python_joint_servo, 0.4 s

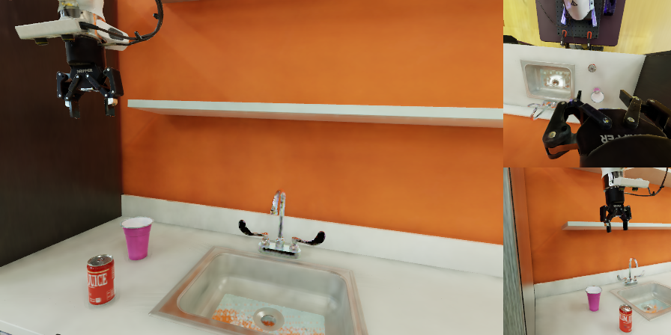R joints 6 -25 14 -122 1 96 11, 384 152 557, -2 -9 -100, -11 99 -9, 88. Camera -83 -360 548, 95 26 -15, 27 -96 5
arm.servo_j([0.113, -0.429, 0.250, -2.137, 0.023, 1.670, 0.191])
arm.gripper.move(0.088)

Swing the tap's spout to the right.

arm.servo_j([0.073, -0.399, 0.196, -2.171, 0.061, 1.746, 0.221])
arm.gripper.move(0.044)
